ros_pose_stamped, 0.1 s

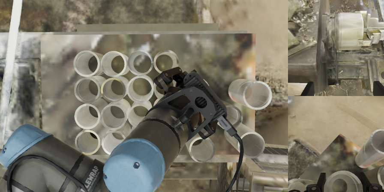R 662 -882 190, 34 -41 -85, -77 -64 1, 53. L 375 343 441, 48 -1 -88, -1 -100 0, 88. Camera 699 -793 1008, -7 2 -100, -1 -100 -2
right_pose: {position: {x: 0.6617, y: -0.8819, z: 0.1898}, orientation: {x: 0.871, y: -0.406, z: 0.249, w: 0.119}}
right_gripper: {position: 0.0528}
left_pose: {position: {x: 0.3751, y: 0.3432, z: 0.4411}, orientation: {x: 0.969, y: -0.004, z: 0.249, w: 0.002}}
left_gripper: {position: 0.0875}

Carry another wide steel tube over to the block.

right_pose: {position: {x: 0.6621, y: -0.8816, z: 0.1876}, orientation: {x: 0.871, y: -0.406, z: 0.249, w: 0.119}}
right_gripper: {position: 0.0370}
left_gripper: {position: 0.0876}
